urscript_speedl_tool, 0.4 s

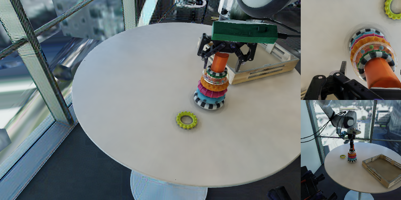R 213 381 499, 2 100 -2, -98 2 19, 88. Camera 524, 0 72 70, 100 0 0

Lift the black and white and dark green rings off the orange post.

speedl(in_tool([-0.002, 0.000, -0.001, 0.00, 0.00, 0.00]), a=5)
rq_move(0)
